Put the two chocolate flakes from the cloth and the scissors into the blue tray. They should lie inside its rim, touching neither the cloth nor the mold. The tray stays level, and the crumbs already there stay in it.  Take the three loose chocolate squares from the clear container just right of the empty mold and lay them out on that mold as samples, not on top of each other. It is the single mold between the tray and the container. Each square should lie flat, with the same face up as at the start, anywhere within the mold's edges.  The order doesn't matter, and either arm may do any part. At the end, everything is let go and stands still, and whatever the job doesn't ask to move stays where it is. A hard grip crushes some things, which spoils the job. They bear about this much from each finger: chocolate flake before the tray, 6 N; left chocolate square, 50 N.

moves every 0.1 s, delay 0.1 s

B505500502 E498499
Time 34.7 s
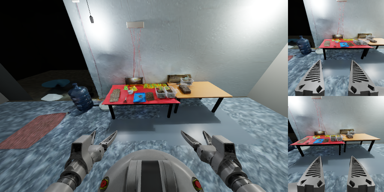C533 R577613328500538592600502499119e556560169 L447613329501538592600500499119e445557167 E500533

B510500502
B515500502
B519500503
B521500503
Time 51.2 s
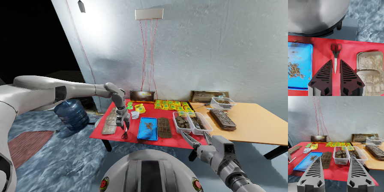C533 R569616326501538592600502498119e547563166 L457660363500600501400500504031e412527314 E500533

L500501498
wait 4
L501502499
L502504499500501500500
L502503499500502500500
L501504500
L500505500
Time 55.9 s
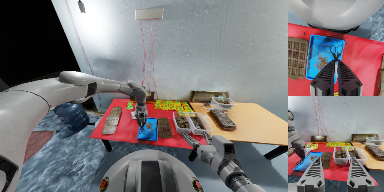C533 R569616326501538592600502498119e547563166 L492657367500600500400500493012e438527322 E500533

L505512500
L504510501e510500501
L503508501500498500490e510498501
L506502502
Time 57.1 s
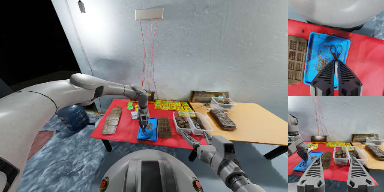C533 R569616326501538592600502498119e547563166 L495664368500600500400500491012e444530323 E500533

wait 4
L500500500500500500515
L500500500500500500515
L500500500500500500513
hold
hold
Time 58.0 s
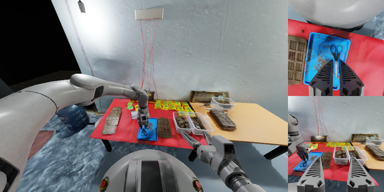C533 R569616326501538592600502498119e547563166 L495664368500600500400500491024e444530323 E500533

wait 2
L507490495500502500500
L514479490500504500500
L523482485500506500500
L527492482501508500500
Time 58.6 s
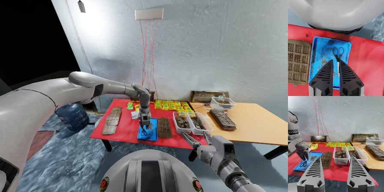C533 R569616326501538592600502498119e547563166 L498660365500600500400500495024e445528322 E500533

L531498478500509500500
L520498487500506500500
L520499487501507500500
L525499481501509500500e519493498
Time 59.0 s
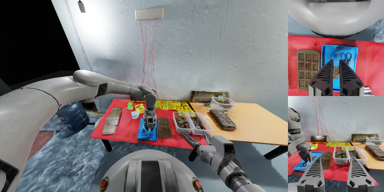C533 R569616326501538592600502498119e547563166 L508659358500600500400500504024e449526322 E500533

L531499478500510500500e524493498
L522497487500506500500
L521498485500506500500
L524498482500507500500
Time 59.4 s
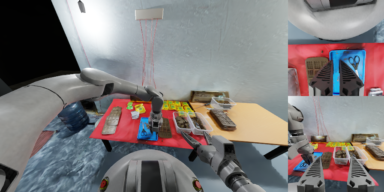C533 R569616326501538592600502498119e547563166 L518659351500600500401500515024e456525322 E500533

L525499481500508500500
L519500485500507500500
L511500491500505500500
L508502493500503500500e513496497
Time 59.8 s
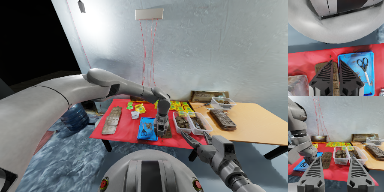C533 R569616326501538592600502498119e547563166 L526659344500600500403501523024e462525321 E500533

L508504494500503501500e514497496
L510502496501503500500
L508502495
L505503495500502500500
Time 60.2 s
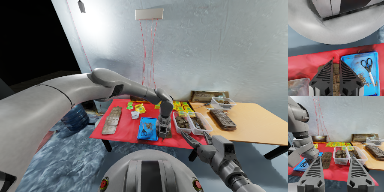C533 R569616326501538592600502498119e547563166 L530660342500600500404500526024e466525320 E500533

L504503497
L504503498500502500500
L504502498
L503502497500502501500e508498497
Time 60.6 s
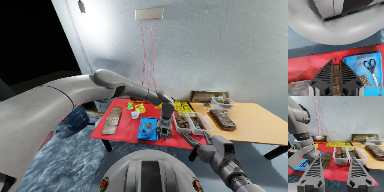C533 R569616326501538592600502498119e547563166 L531661341500600500404501528024e468526319 E500533

L503502497e507497498
L502499498
hold
hold
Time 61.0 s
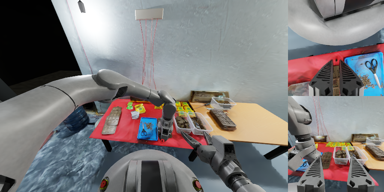C533 R569616326501538592600502498119e547563166 L532662340500600500404500529024e470526319 E500533

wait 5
L499503499500505499495
L499505499500508499495
L498504501501506500500
L499504502
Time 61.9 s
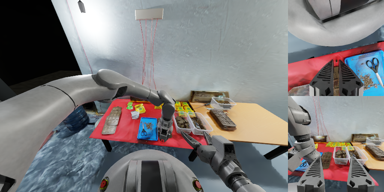C533 R569616326501538592600502498119e547563166 L532663339501600499406501535020e470526319 E500533

L500505501
L500505501500502501500
L500505501
L500505501
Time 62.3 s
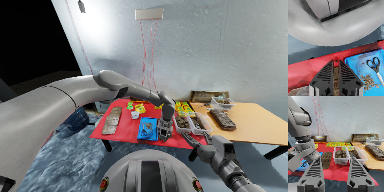C533 R569616326501538592600502498119e547563166 L532664340500600499407500537020e471527318 E500533

L500504501e496505501
L499503501e496504502
L498502501
L498501502
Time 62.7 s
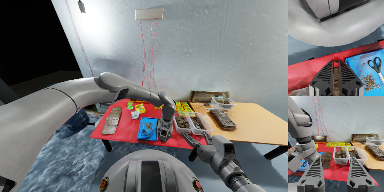C533 R569616326501538592600502498119e547563166 L532665339500600499407501537020e471529318 E500533

L499501502
L499501502
hold
hold
hold
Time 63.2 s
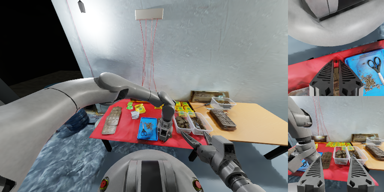C533 R569616326501538592600502498119e547563166 L532665340500600500407500537020e470529318 E500533

hold
L500500500501500500488
L500500500500500500488
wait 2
L501500497
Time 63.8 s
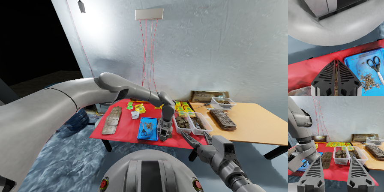C533 R569616326501538592600502498119e547563166 L532665341500600500407500537006e470529318 E500533

L501500497
L501499499
L501497500
L500486501
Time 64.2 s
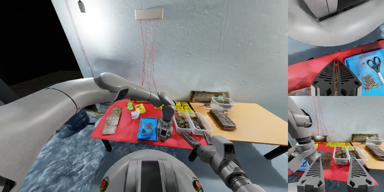C533 R569616326501538592600502498119e547563166 L532665340500600500407500538006e470528318 E500533

L498475502501499499500
L485480510501493500500
L472489518501487500500
L474495518501489500500
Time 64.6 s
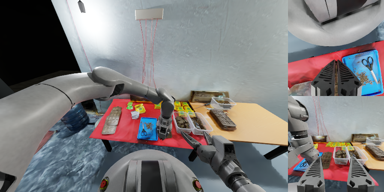C533 R569616326501538592600502498119e547563166 L529658341500600500405500532006e465524320 E500533

L475498516500490500500
L477500514500490500500
L478501513500490500500
L482501511500492500500
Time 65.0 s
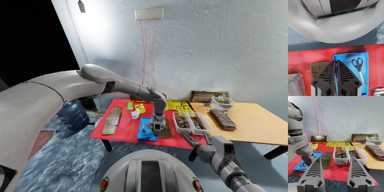C533 R569616326501538592600502498119e547563166 L519658347500600500402500519006e457522321 E500533

L488500508501495500500
L495504504
L498508502
L498510502
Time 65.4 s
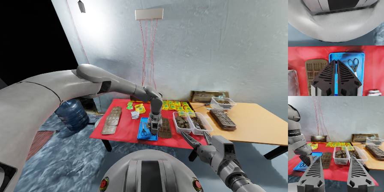C533 R569616326501538592600502498119e547563166 L516659349501600500401501513006e454522322 E500533

L498509502
L499507503
L499506503
L499506502
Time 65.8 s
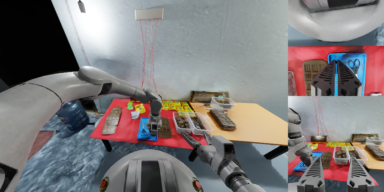C533 R569616326501538592600502498119e547563166 L515662349501600500401501513006e455524322 E500533

L499506502
L499506502
L499504502
L499502502
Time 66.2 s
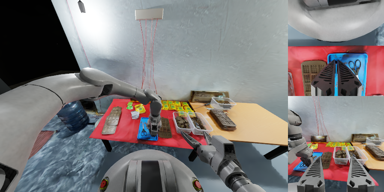C533 R569616326501538592600502498119e547563166 L515664349501600500401501513006e455525322 E500533

L499501502
hold
hold
hold
hold
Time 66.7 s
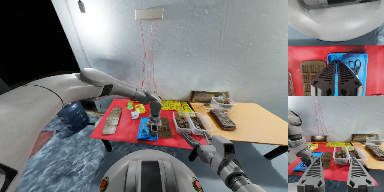C533 R569616326501538592600502498119e547563166 L515664349501600501401500513007e455526322 E500533

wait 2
L500500500500499500510
L500500500500499500510
L500500500500499500507
hold
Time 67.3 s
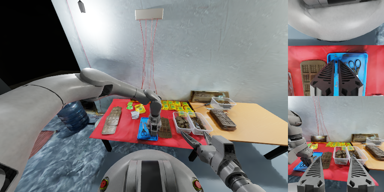C533 R569616326501538592600502498119e547563166 L515664350500600501401500512015e455525322 E500533

hold
hold
L496488496499500500514
L492477493499500500514
L485482490500500500508
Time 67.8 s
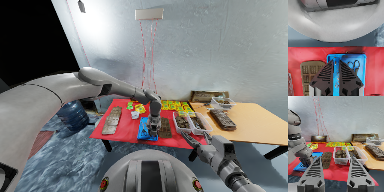C533 R569616326501538592600502498119e547563166 L514662348500600500401500512024e453524322 E500533

L481492487
L480497487
L485497492
L490498496
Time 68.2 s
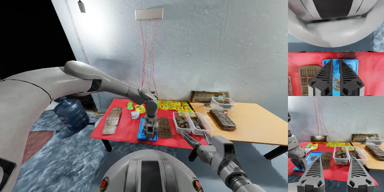C533 R569616326501538592600502498119e547563166 L507659342500600499401500512027e445519322 E500533

L493501498
L493503498
L494504498
L495503500
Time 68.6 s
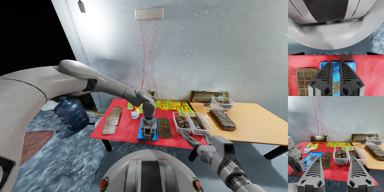C533 R569616326501538592600502498119e547563166 L504660339500600499401500512027e442519322 E500533

L496502500
L497502500
L497502500
L497503500
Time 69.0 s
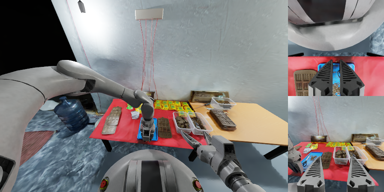C533 R569616326501538592600502498119e547563166 L502661338500600499401500512027e441519322 E500533

L497502500
L498501501
hold
L500500502
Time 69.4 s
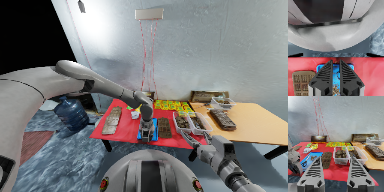C533 R569616326501538592600502498119e547563167 L501662337500600499401500512027e440519322 E500533

L500500502
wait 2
L501502501501498500493
L502505501501496500493
L501504499500497500495
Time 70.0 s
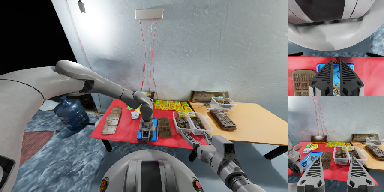C533 R569616326501538592600502498119e547563167 L501662338500600501401500510023e440519322 E500533

L500504497
L500505498
L500506498
L501505500
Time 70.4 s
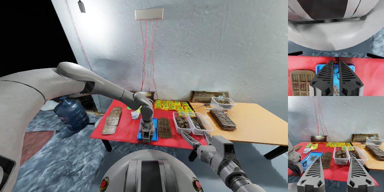C533 R569616326501538592600502498119e547563167 L501664338500600501400500508021e440521322 E500533

L501504502
L500503501
L500502499
L500501498
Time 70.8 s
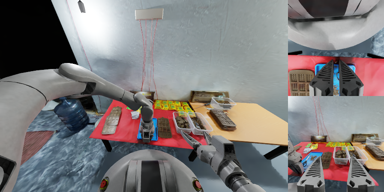C533 R569616326501538592600502498119e547563167 L502665339500600501400500508021e441522322 E500533

L500500498
L500500498
L500500498
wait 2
R502503506495494500500 L501500499500500500489
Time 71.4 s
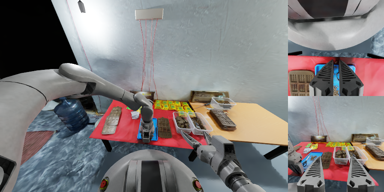C533 R569616326501538592600502498119e548565168 L501665339500600501400500508021e441522322 E500533

R504506512490489500500 L501500499500499500489
R501503517489487499500 L500499498500499500495
R501501519489486499500 L500498498
R501500520489486498500 L500489499
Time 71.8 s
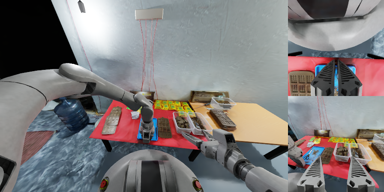C533 R572620329488552585599503512119e560582179 L502665338500600500400500508010e441521322 E500533

R502499521490486497500 L500480500
R504500521490486496500e577525581 L507480510
R506501520490486495500e595491568 L514484520
R510502518491488493500 L519491526
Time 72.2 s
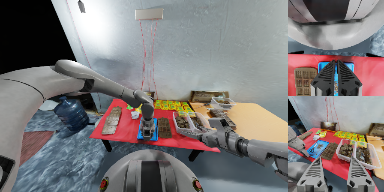C533 R571622335473565571595505531119e587598207 L503659340500600501400500508010e441519322 E500533

R512504516491489493500e573462544 L521496528
R512502514493491493500e551465536 L520500523
R510502515493490493500 L521503522
R507505515491487493500 L522506524
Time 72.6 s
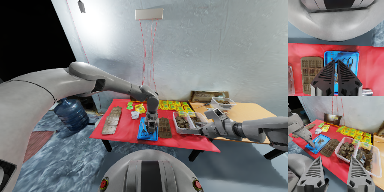C533 R574624340469576558589503545119e613586224 L511657352500600501400500508010e450521322 E500533

R505500511494491495500 L515505513
R508500513495492494500e527454527 L507513501
R505505513492488493500e528440535 L503521497
R505506508494492494500 L501516498
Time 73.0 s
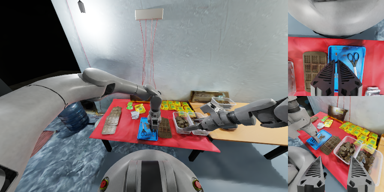C533 R575626345467583544582502557119e625571237 L516661357500600501400500507010e458526322 E500533

R507502511495492493500 L501506498
R505504513492488493500
R509500518493487491500
R513487527498490491500
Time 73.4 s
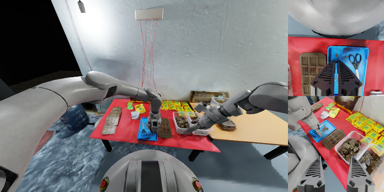C533 R576632345468591527573505568119e630555250 L516664357500600500400500507010e459528321 E500533

R507484528499490493500e493510542
R501482525501492495500e493510534 Le505498499
R497481525501493496500e492509532 Le505498499
R496481523502494497500 L501498501
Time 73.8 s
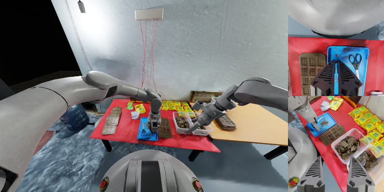C533 R580633349474595519566503575119e629556260 L516664357500600501400500508010e459528321 E500533

R498489515501496498500
R499494510499496498500
R500497508499496497500
R499494510500496497500
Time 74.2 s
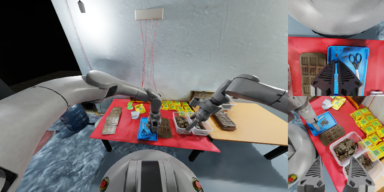C533 R580631353477596516561501579119e627557268 L516664357500600501400500508010e460528321 E500533

R500496507499497498500
R499496506
R499496504
hold
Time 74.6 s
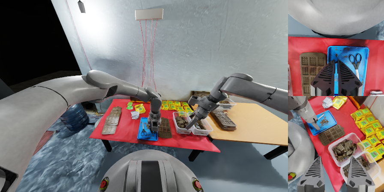C533 R581630355479597515559500581119e625557271 L516664357500600501400500508010e460527321 E500533

hold
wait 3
R498502505499492498460 L500500500500500501509
R495504510497485495460 L500500500500500501509
R492497516499484496460 L499485499500500500506
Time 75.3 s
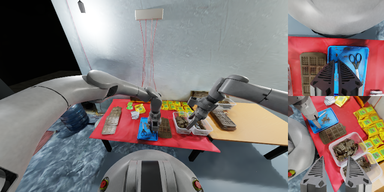C533 R581633355481598510552501585087e625557273 L516664357500600501400500508015e460527321 E500533

R491494517500486497460 L497470499
R493498513499488496469e494489518 L498463503
R492499513500486496493e494484520 L486469504501494500540
R494491522502485496500 L475474502501489500540
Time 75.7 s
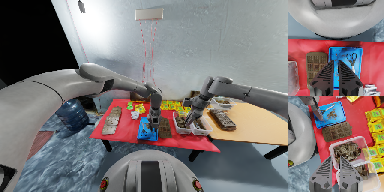C533 R578635357486599502534503594032e621556281 L515654355500600500400500507026e456520321 E500533

R496493518502489496500 L477482503501490501525
R494494515501489496500 L475487503501489501507
R494499512500487496500 L469489501500487500500
R494495515501488497500 L468489501500487500500
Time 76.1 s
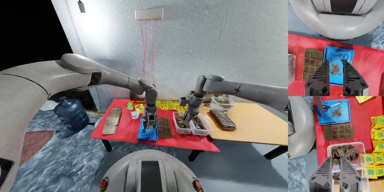C533 R577635362492600500517501599033e619551288 L505647355500600500400500492058e446513321 E500533

R495497514501488496500 L467489502501487501500e476481493
R495499513501487495500 L465488501501486501500e475480491
R494498512502488496500 L471486503501487500500
R495506509501492498500 L470488502501487500500
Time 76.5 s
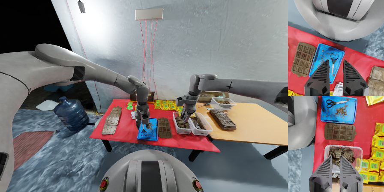C533 R575636366498600499499501600033e616547293 L492643354499600499403499475058e435507318 E500533

R497517504500496499500e496495506 L466488500501486500500
R498520502500497499500e497494505 L469489500501487500500
R497504507 L468488501501486500500
R497499505 L467489500500486500500
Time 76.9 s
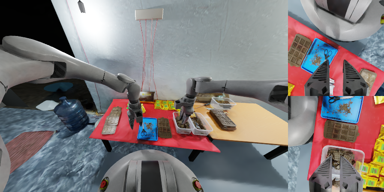C533 R575641367500600499492501600033e615545295 L480640353500600500409500458058e424503314 E500533

R498500501 L470489501500487500500e481488487
Re501487502 L482493501501492501500e492489492
Re501484503 L487492504502494501500
R498492509 L485494501501494500500
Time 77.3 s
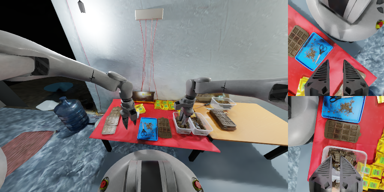C533 R574642367500600499492501600033e615543295 L470636353500600500416499446058e417499310 E500533

L484494501500494500500
R501502498 L487495501500494500500
R501503497e500486502 L489496501500495500500
Re500484502 L491497500500496501500e500493496
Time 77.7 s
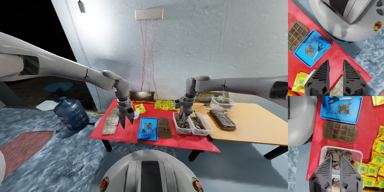C533 R574642367500600499492501600033e614541296 L465635353500600500420500440058e413498307 E500533

R499493507 L493498500500497501500e502492497
L495496503
R501501498 L495497502501498500500
R501501498 L495498500500497500500
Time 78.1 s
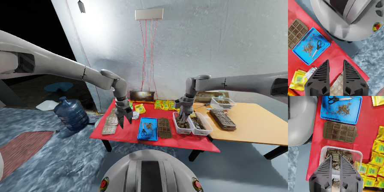C533 R574641368500600500492500600033e614538297 L463634352500600500422500437058e413496306 E500533

Re499487502 L494498501500497500500
Re499486503 L495499501
R500495506 L496499501e503495499
L498499500e504495500
